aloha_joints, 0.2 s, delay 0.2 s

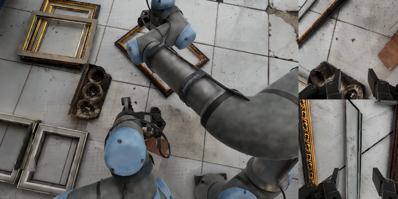R joints -62 -123 -87 -60 90 -11, 653 -9 74, 0 -1 -100, 62 -78 0, 53. L joints -77 -47 -143 -55 85 98, 325 125 219, 42 2 -91, -91 -6 -42, 43. Camera 207 88 830, 26 -6 -97, -7 -100 4
[-1.336, -0.823, -2.504, -0.959, 1.482, 1.716, 0.49, -1.083, -2.146, -1.520, -1.050, 1.572, -0.195, 0.60]

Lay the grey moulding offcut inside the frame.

[-1.336, -0.823, -2.504, -0.959, 1.482, 1.716, 0.49, -1.083, -2.111, -1.494, -1.107, 1.573, -0.194, 0.60]
